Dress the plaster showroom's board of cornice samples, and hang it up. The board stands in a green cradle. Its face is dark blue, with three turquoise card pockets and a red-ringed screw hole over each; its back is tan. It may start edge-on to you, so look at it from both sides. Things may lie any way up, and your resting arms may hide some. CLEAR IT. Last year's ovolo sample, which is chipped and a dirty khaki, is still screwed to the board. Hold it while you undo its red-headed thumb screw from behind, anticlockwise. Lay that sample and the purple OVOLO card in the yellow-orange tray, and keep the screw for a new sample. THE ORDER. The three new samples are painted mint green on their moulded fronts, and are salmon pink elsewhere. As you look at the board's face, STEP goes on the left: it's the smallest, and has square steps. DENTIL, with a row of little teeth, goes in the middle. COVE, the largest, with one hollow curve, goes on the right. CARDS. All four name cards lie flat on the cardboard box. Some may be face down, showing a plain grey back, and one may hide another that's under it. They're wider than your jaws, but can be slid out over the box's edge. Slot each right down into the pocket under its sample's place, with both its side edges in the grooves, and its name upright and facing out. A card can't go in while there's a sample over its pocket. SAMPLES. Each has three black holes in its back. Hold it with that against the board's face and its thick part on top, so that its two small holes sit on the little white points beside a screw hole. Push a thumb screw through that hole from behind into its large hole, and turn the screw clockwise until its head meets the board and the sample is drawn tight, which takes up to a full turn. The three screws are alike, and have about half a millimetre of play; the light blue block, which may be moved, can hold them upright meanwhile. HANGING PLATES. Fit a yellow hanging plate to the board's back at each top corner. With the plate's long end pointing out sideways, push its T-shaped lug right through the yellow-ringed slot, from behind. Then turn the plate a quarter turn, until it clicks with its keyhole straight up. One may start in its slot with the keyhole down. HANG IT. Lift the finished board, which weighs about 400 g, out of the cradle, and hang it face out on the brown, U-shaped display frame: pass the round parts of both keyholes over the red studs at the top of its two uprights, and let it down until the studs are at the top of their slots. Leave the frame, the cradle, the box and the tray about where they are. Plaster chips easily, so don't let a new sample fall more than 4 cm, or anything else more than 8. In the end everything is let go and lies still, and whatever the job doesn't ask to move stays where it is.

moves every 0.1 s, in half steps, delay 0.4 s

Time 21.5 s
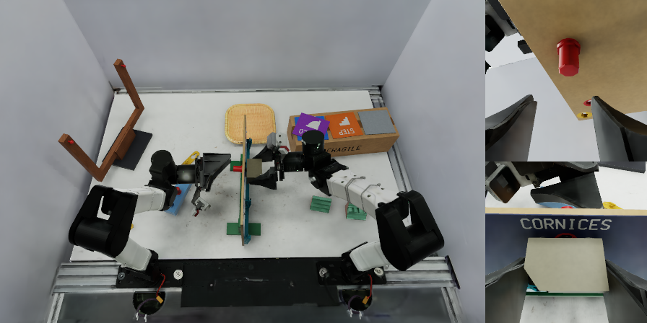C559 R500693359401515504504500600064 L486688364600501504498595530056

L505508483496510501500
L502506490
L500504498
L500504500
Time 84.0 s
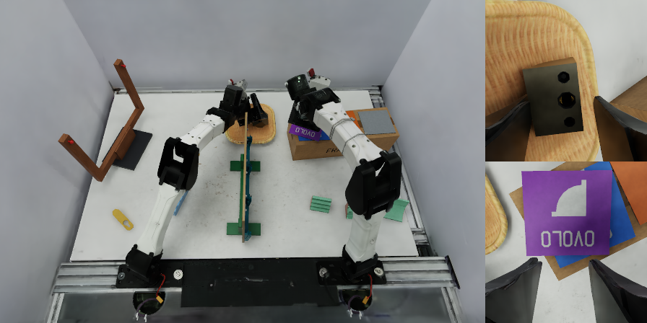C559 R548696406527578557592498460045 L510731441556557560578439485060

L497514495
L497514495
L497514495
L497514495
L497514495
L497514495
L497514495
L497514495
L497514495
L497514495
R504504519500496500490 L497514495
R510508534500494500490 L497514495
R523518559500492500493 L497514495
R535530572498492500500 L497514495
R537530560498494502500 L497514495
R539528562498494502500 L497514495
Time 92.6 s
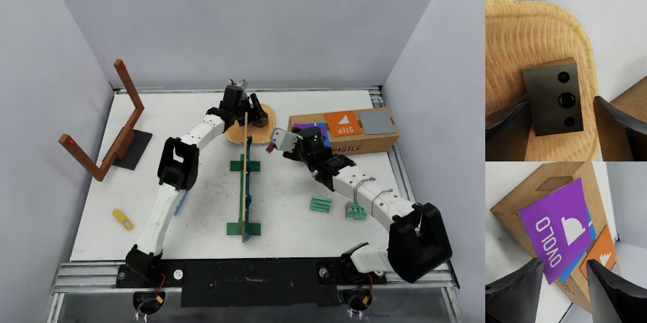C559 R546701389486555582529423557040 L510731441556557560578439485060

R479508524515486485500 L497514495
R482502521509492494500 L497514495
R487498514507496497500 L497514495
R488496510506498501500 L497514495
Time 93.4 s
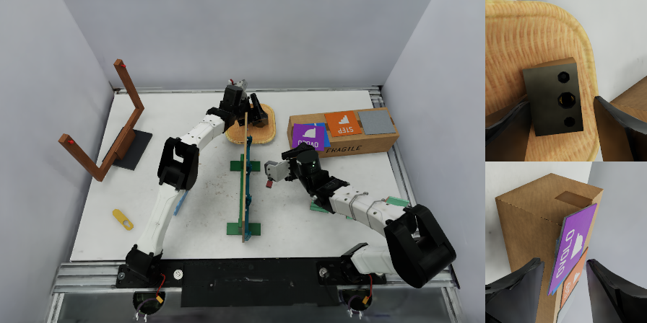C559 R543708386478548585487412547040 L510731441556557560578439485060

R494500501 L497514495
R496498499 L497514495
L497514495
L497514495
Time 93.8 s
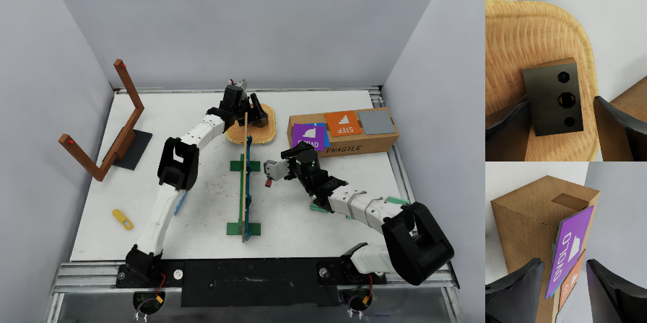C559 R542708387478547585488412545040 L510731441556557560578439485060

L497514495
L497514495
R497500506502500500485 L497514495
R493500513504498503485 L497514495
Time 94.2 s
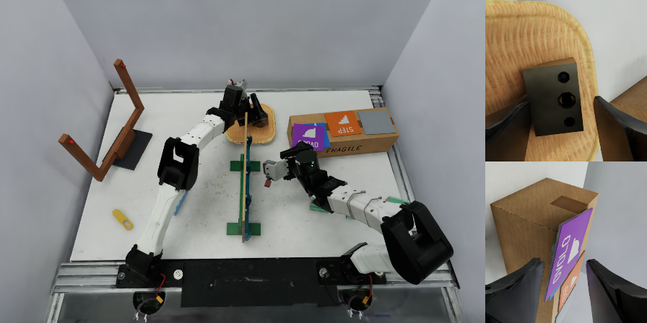C559 R541708387477547586488411545040 L510731441556557560578439485060

R492506521502498502489 L497514495
R491510527 L497514495
R495504524 L497514495
R495496526 L497514495
R495488527506500501500 L497514495
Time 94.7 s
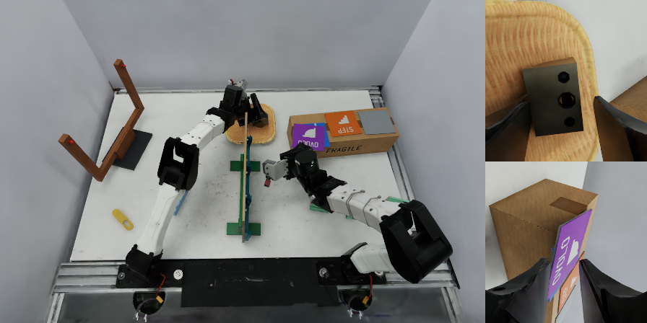C559 R541708388477546586488411545026 L510731441556557560578439485060

R494488531506500501500 L497514495
R496486532506500501500 L497514495
R498482532508502502500 L497514495
R498482532506502503500 L497514495
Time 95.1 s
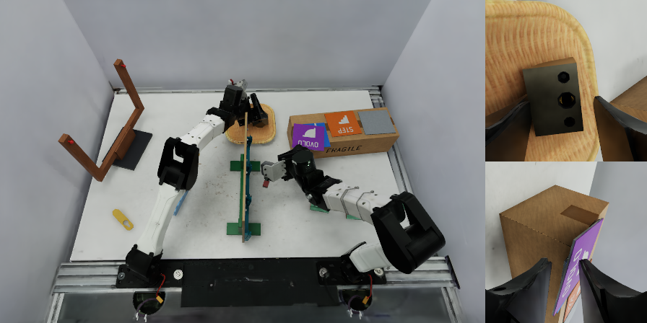C559 R540712389477548584487413547026 L510731441556557560578439485060

R498482530 L497514495
R501482527 L497514495
R502484521 L497514495
R501482518 L497514495
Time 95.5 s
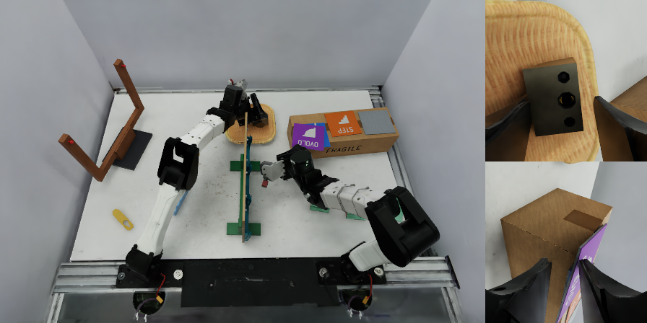C559 R539714390477548584486413546026 L510731441556557560578439485060

R501482518 L497514495
R501482518 L497514495
R501484515 L497514495
R500488508 L497514495
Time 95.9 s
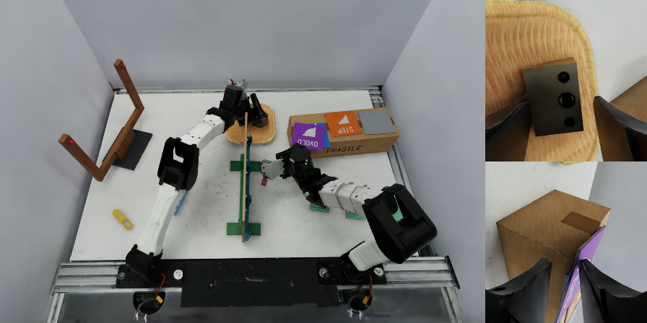C559 R539714392477548585486412546026 L510731441556557560578439485060

L497514495
R500502498498500498475 L497514495
R500502498500500498475 L497514495
R500500500500500498485 L497514495
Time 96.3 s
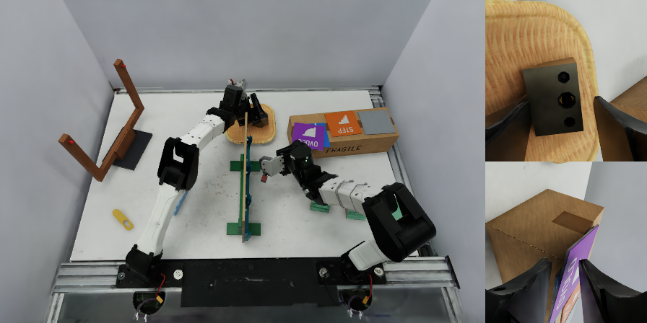C559 R539712394477546586488411545026 L510731441556557560578439485060

R500502498500500500489 L497514495
R502502498498500500489 L497514495
R500502498498500500489 L497514495
L497514495
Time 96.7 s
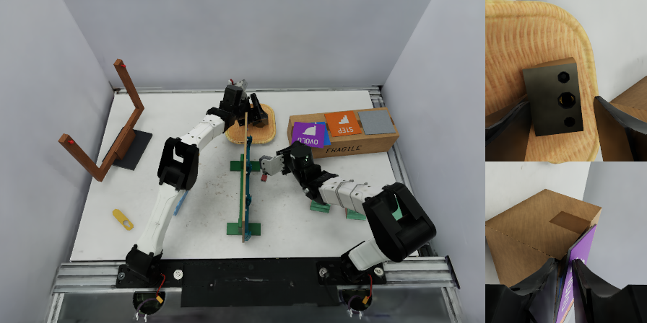C559 R539712394477546586487411545013 L510731441556557560578439485060

L497514495
R500504498 L497514495
L497514495
L497514495
R500504498 L497514495
R500504498 L497514495
R500504498 L497514495
R502504498 L497514495
R500504498 L497514495
R500504498 L497514495
R500504498 L497514495
R500504498 L497514495
R502504500 L497514495
R501504504 L497514495
R501504504 L497514495
R501504504 L497514495
R502506502498500500524 L497514495
R502514498496500499525 L497514495
R503518494496500499523 L497514495
R504528489493500497500 L497514495
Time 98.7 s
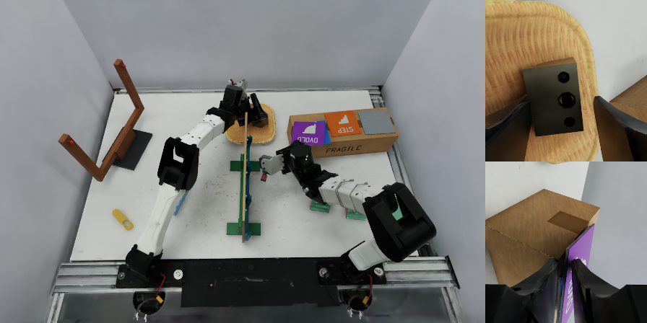C559 R539711395477546586487411544011 L510731441556557560578439485060

R504528489493500497500 L497514495
R504528489493500497500 L497514495
R504528489493500497500 L497514495
R504528489493500497500 L497514495
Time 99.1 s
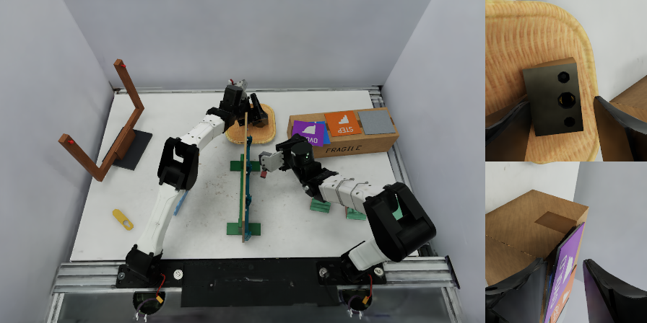C559 R538709396476543587488410542034 L510731441556557560578439485060

R504528489493500497500 L497514495
R504528489493500497500 L497514495
R505528487493500497500 L497512495
R507532485491502496500 L497514495
R509534483489502496500 L497514495
R513530474489502496500 L497514495
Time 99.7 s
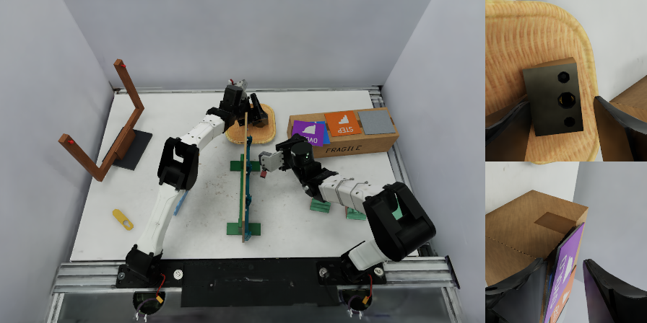C559 R538709396476543587488410541034 L510731441556557560578439485060

R515524462489502494500 L497514495
R517518452489502494500 L497514495
R523514443489502494500 L497514495
R521500445493502497500 L497514495
R510466457 L497514495
R510458459506502503500 L497514495
R513470454500504498500 L497514495
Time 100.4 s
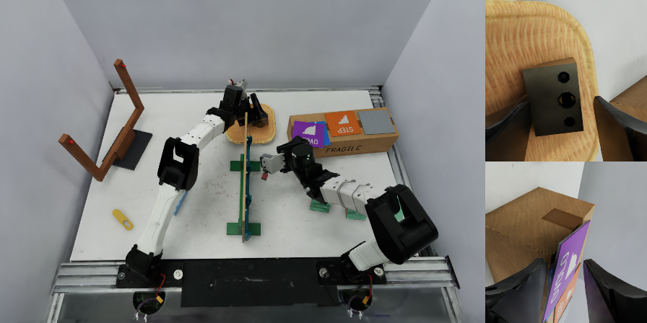C559 R540712393478547585487412545034 L510731441556557560578439485060

R510440461505508507500 L497514495
R508402471511514516500 L497514495
R511408486510532532511 L497514495
R514424501506546542511 L497514495
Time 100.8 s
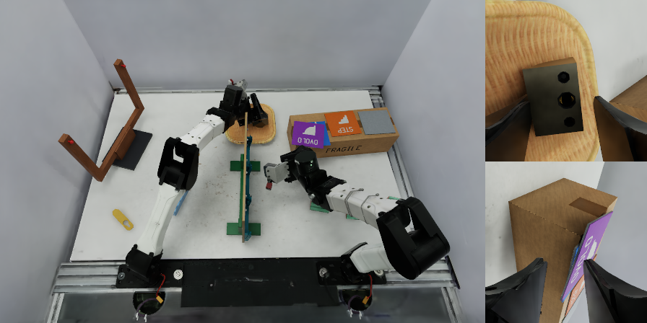C559 R543712386478553582484415550035 L510731441556557560578439485060

R511444514498562555508 L497514495
R515460519492574564500 L497514495
R512458525491582569500 L497514495
R512456525492586574500 L497514495
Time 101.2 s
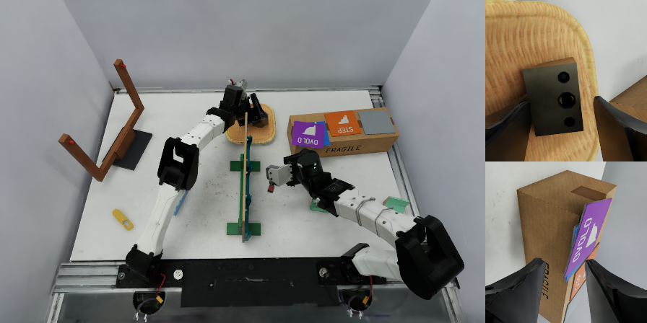C559 R544707380479554581491416554041 L510731441556557560578439485060

R512454525494588574500 L497514495
R516456523492590574500 L497514495
R518458524492592574500 L497514495
R520458524490592573500 L497514495
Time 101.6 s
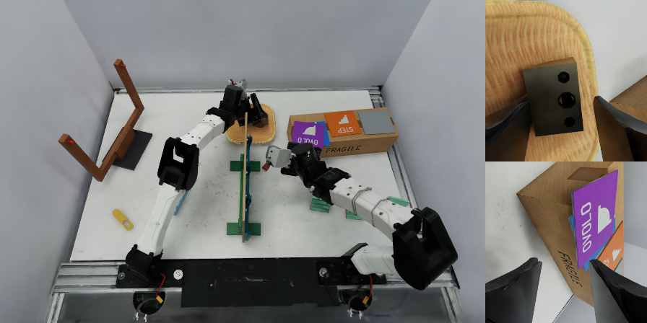C559 R545706382491559580529425559045 L510731441556557560578439485060

R516458523490592573500 L497514495
R514458523490590573500 L497514495
R509458528491584569500 L497514495
R506456532493578568500 L497514495
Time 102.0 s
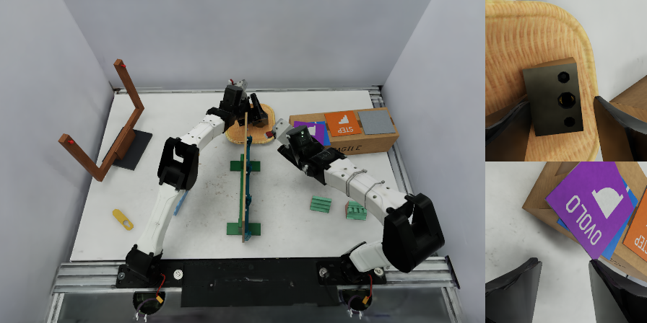C559 R545704385502566575571447545045 L510731441556557560578439485060

R505454536498564555500 L497514495
R505454536504552544500 L497514495
R501458525507532528500 L497514495
R499462516511520518500 L497514495
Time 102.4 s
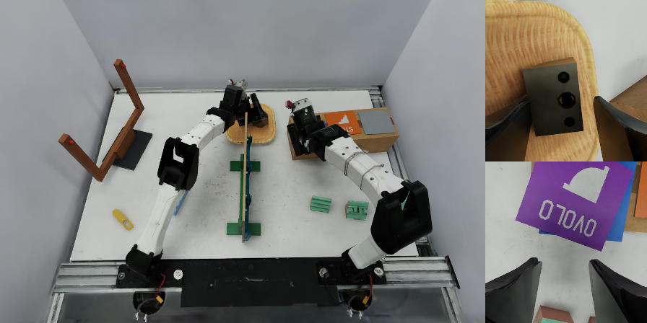C559 R549702389510575565596476512045 L510731441556557560578439485060

R495464513512510510500 L497514495
R495462515513506507500 L497514495
R495460517515504505500 L497514495
R496460520516502503500 L497514495
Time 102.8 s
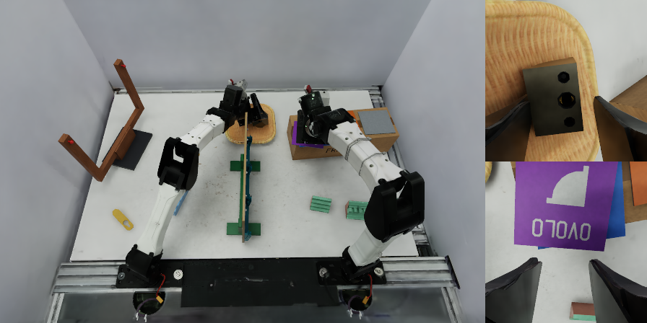C559 R550700393511581558599495488045 L510731441556557560578439485060

R498460520516502503500 L497514495
R499466516514502501500 L497514495
R502472513512502500500 L497514495
R502480509508502500500 L497514495
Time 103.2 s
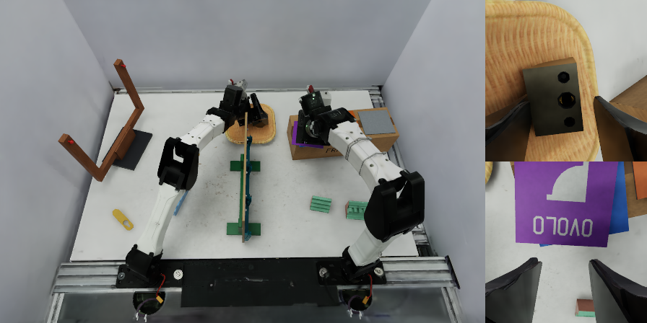C559 R550700392511581557599497486045 L510731441556557560578439485060

R505484507506502499500 L497514495
R505488505 L497514495
R504494503 L497514495
L497514495
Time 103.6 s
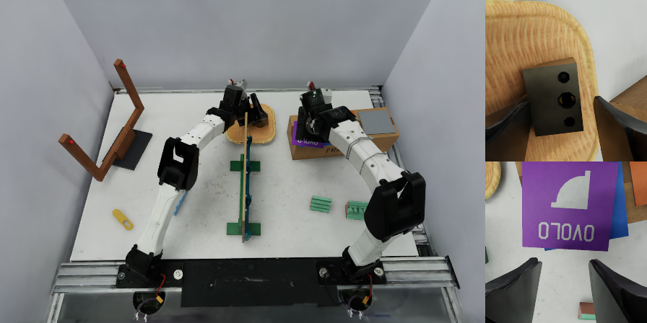C559 R549698394510579560599499485045 L510731441556557560578439485060

L497514495
L497514495
L497514495
R510502512506496501481 L497514495
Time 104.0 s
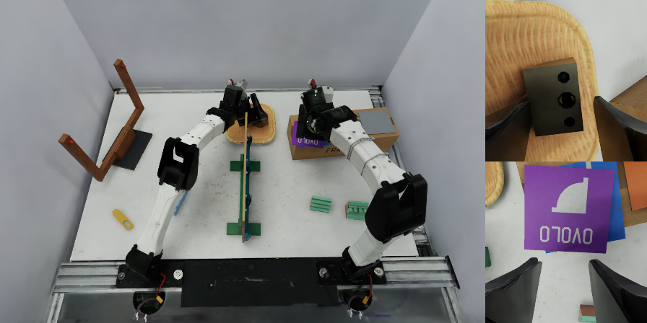C559 R550696395510578562599499485045 L510731441556557560578439485060

R519500526511492504481 L497514495
R545508531513492505486 L497514495
R566526527509492506500 L497514495
R550538514502490502500 L497514495
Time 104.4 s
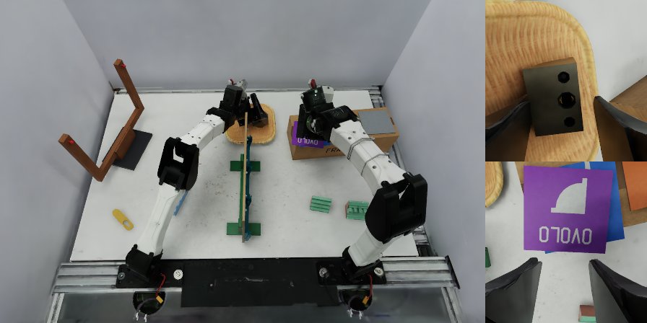C559 R550696395511577562599499484043 L510731441556557560578439485060

R546542515501490504500 L497514495
R545542519503488505500 L497514495
R534540515501488504500 L497514495
R541544510501492504500 L497514495
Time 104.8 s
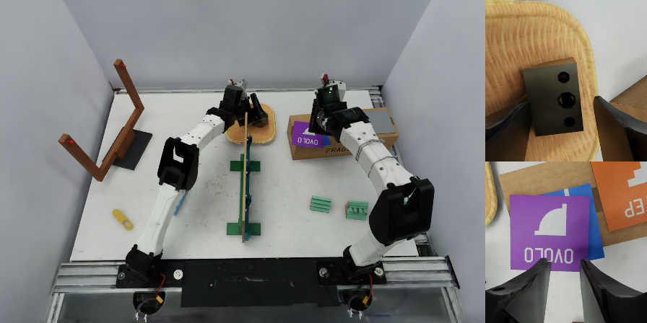C559 R559693400511572569598502481027 L510731441556557560578439485060

R533544508501492504500 L497514495
R528550503499492504500 L497514495
R524548501497492504500 L497514495
R514540501498492502500 L497514495
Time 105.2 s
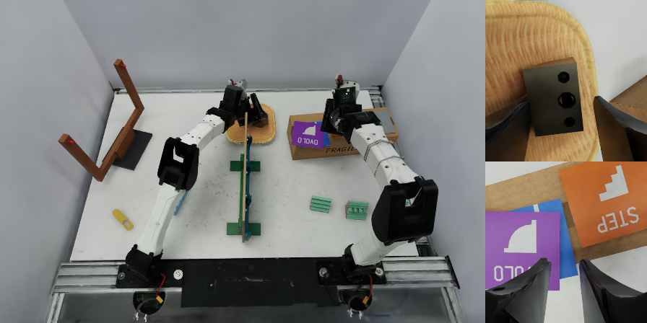C559 R569696404512570571598504480027 L510731441556557560578439485060

R501544494495490503500 L497514495
R490550490491490502500 L497514495
R489556486489490502500 L497514495
R489556484489490502500 L497514495
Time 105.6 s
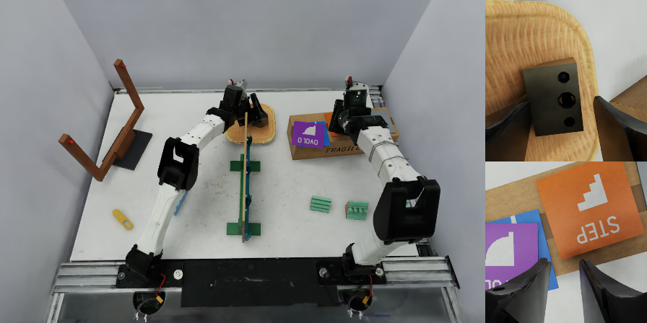C559 R576699405513568572597505478027 L510731441556557560578439485060

R491558484489490502500 L497514495
R491560482487492504500 L497514495
R489556484487492504500 L497514495
R487550485489490502500 L497514495
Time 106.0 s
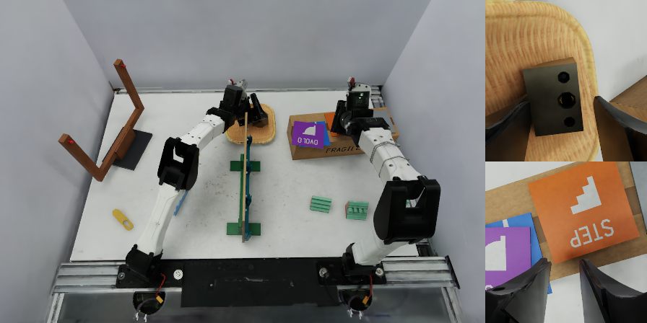C559 R577700406513568573597505478027 L510731441556557560578439485060

R486548487489490502500 L497514495
R489548486489490504500 L497514495
R488544488489492504500 L497514495
R488544488489492502500 L497514495
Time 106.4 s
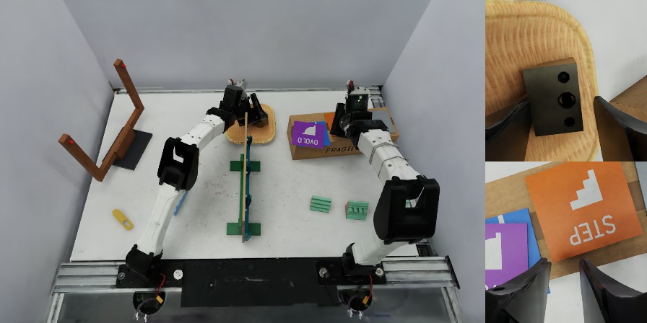C559 R577702405513568572597505478027 L510731441556557560578439485060

R489544486489492502500 L497514495
R490542488489492502500 L497514495
R493530493491494502500 L497514495
R494518499496496501500 L497514495
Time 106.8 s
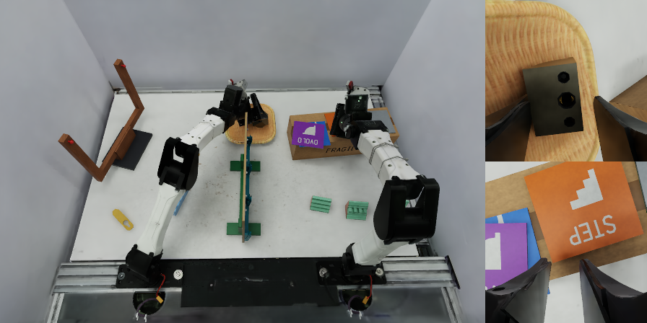C559 R577703405513568572597505478027 L510731441556557560578439485060

R498506500 L497514495
L497514495
L497514495
L497514495
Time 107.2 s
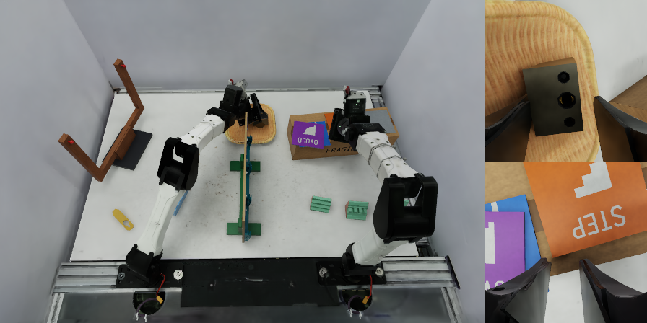C559 R576708403510571569598505481027 L510731441556557560578439485060

R502502502 L497514495
R501506504502502500500 L497514495
R502514502 L497514495
R500520498 L497514495
R500518498 L497514495
R500508500 L497514495
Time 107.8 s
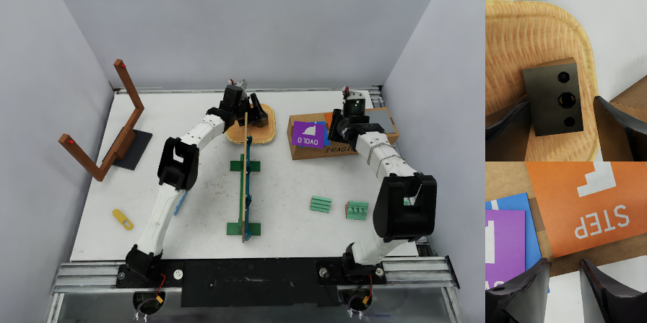C559 R575709403509572569598505482027 L510731441556557560578439485060

R503510496496502499500 L497514495
R503510494496504501500 L497514495
R493510497496504501500 L497514495
R482510499496504501500 L497514495
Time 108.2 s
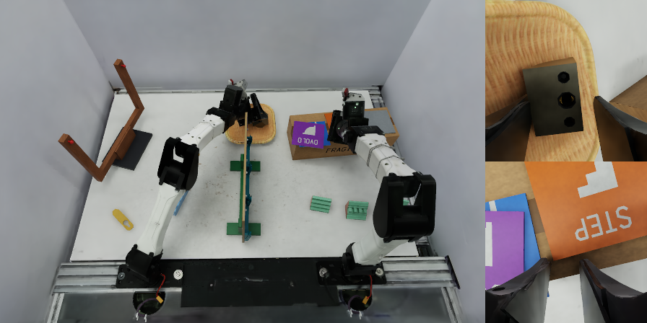C559 R575710404509570570598505482027 L510731441556557560578439485060

R471510501496504501500 L497514495
R465510501496504501500 L497514495
R456510504496504501500 L497514495
R455508503493504503500 L497514495
R452508505493502505500 L497514495
R448508504493502505500 L497514495
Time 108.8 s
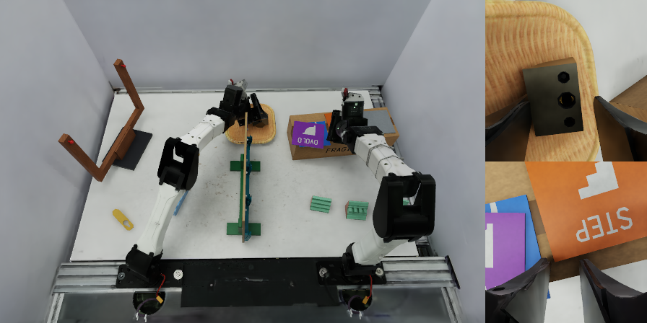C559 R575710404510570571598505482027 L510731441556557560578439485060

R449510500493500505500 L497514495
R447508500493500505500 L497514495
R458510496491500504500 L497514495
R469512492489500504500 L497514495
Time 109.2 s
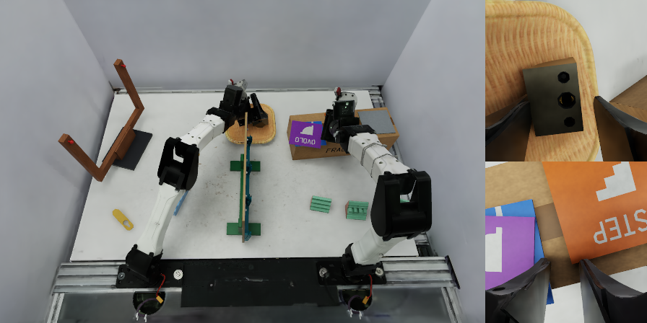C559 R570710405512569571598503481027 L510731441556557560578439485060

R480506488489500506500 L497514495
R486498487489500506500 L497514495
R487492485489500506500 L497514495
R489486486489500504500 L497514495
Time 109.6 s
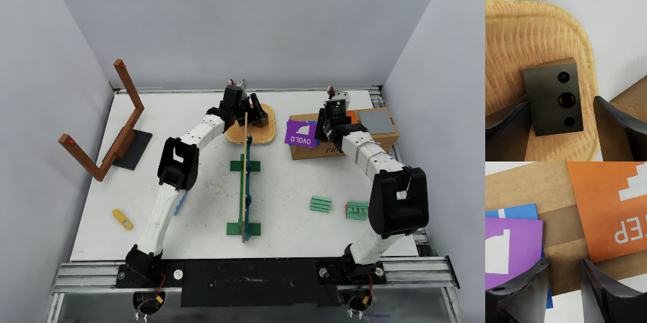C559 R566710407512569572598503482027 L510731441556557560578439485060

R492476488491502504500 L497514495
R493466493493502503500 L497514495
R498460489493506503500 L497514495
R504456489493512503500 L497514493
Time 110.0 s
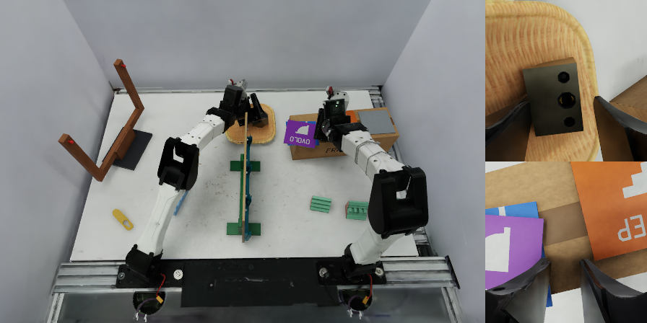C559 R565710406511570571598503482027 L510731441556557560578439485060

R479454480492512500519 L497514495
R453452471490510498519 L497514495
R431450464489508496514 L497514495
R428454464489506494500 L497514495
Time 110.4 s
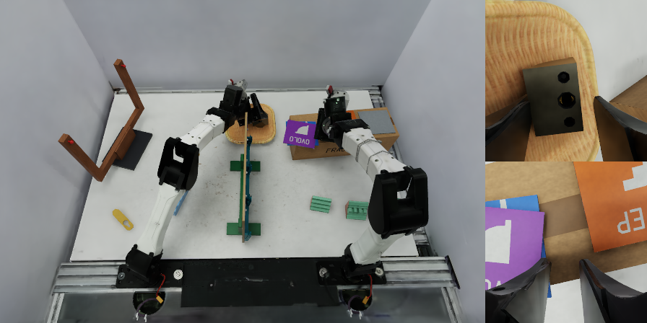C559 R565709404510573567598503482027 L510731441556557560578439485060

R451466468489510494500 L497514495
R470474476491512492500 L497514495
R479478484495512493500 L497514495
R479474492499508496500 L497514495
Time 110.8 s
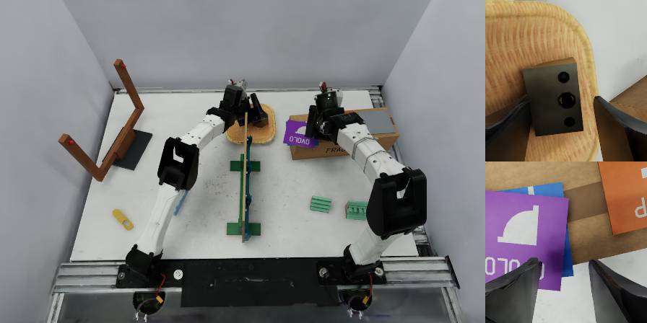C559 R556703401509576565599502483045 L510731441556557560578439485060

R480470496501506496500 L497514495
R484468499503506496500 L497514495
R486470499503506496500 L497514495
R486472499503506496500 L497514495
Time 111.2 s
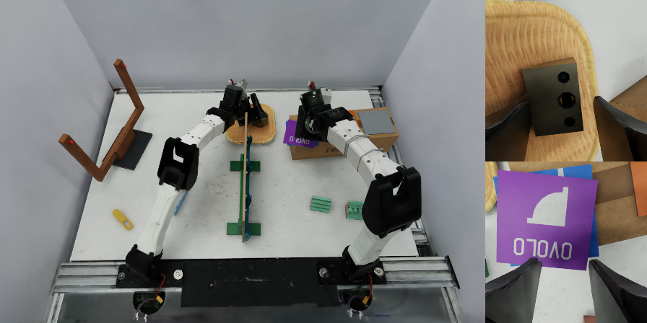C559 R549701398510578561599500483045 L510731441556557560578439485060

R486474499503506496500 L497514495
R485472501503506496500 L497514495
R492474500503506496500 L497514495
R498476500503508496500 L497514495
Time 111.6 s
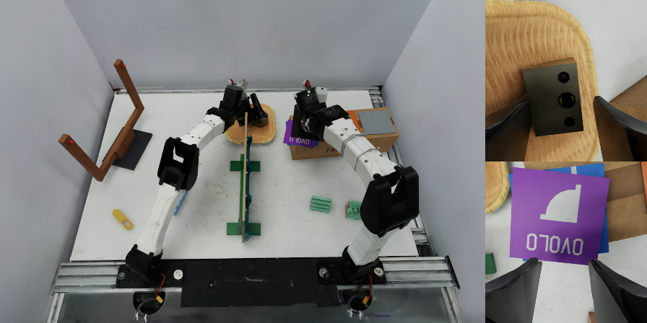C559 R546699398510578561599500484045 L510731441556557560578439485060

R502480498503508496500 L497514495
R502480500503508496500 L497514495
R502478500503508496500 L497514495
R502480500503508496500 L497514495
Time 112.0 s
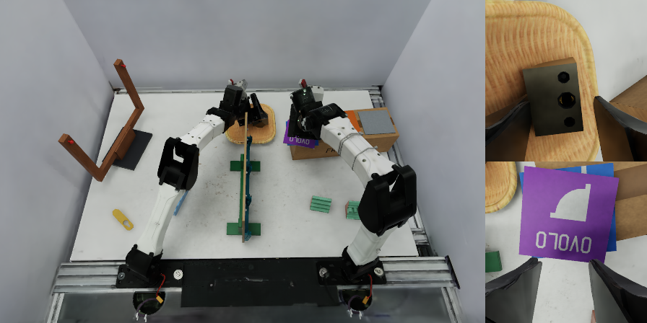C559 R544698398509578561599500485045 L510731441556557560578439485060

R502482500505506497500 L497514495
R502490498 L497514493
R504496499 L497514495
R502496498 L497514495
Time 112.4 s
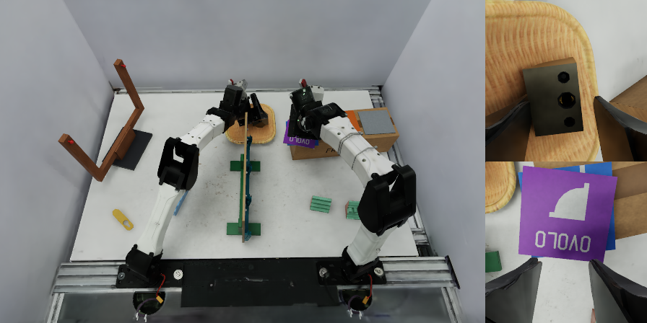C559 R544698398510578561599499484045 L510731441556557560578439485060

L497514495
L497514495
R498496502 L497514495
R500496502 L497514495
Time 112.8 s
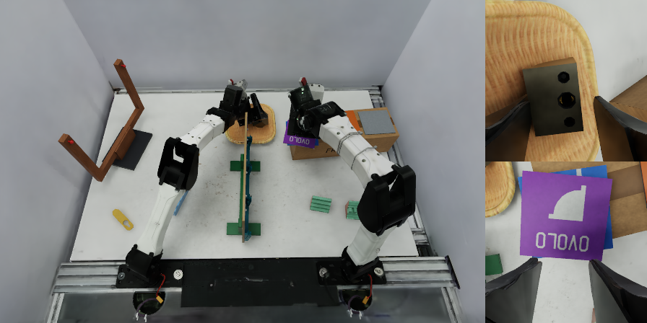C559 R544696398513578562598498481045 L510731441556557560578439485060

R498496502 L497514495
R498496502 L497514495
R498496502 L497514495
L497514495
R500496502 L497514495
R500496502 L497514495
L497514495
L497514495
L497514495
L497514495
L497514495
R505504517498500502490 L497514495
R510510532497500504490 L497514495
R522520557493500503493 L497514495
R533542573488502500500 L497514495
R531552563486502499500 L497514495
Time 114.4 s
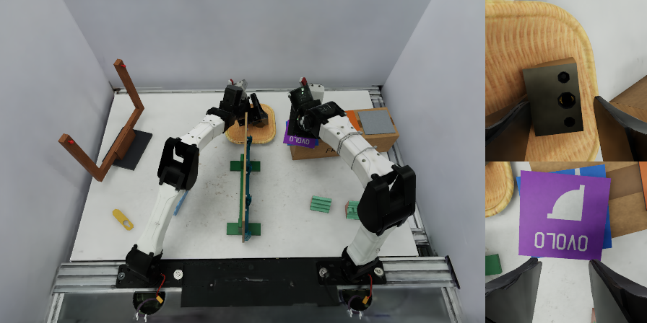C559 R544696398513577562598498481044 L510731441556557560578439485060

R529558559484500499500 L497514495
R528554558484500499500 L497514495
R522540553485498501500 L497514495
R524544557487500502500 L497514495
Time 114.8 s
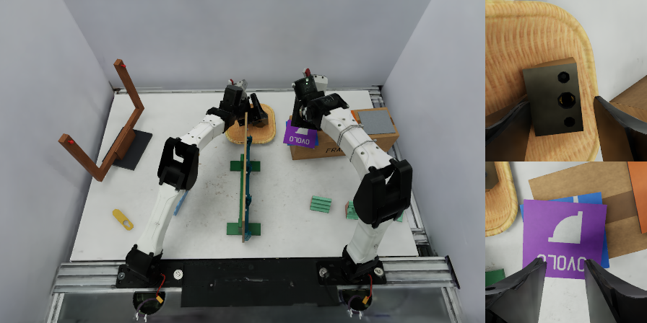C559 R547695407513577563598500479036 L510731441556557560578439485060

R530552555486500499500 L497514495
R528548556488502500500 L497514495
R521566537486500499500 L497514495
R519582508482498499500 L497514495
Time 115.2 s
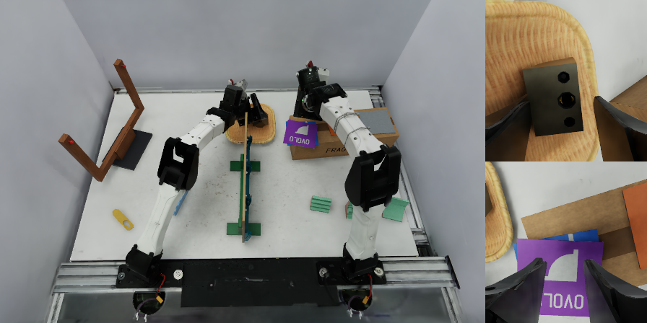C559 R550698418514578562597501477036 L510731441556557560578439485060

R512572492482498499500 L497514493
R508562491486498499500 L497514495
R506562491486498499500 L497514495
R506564491486498499500 L497514495
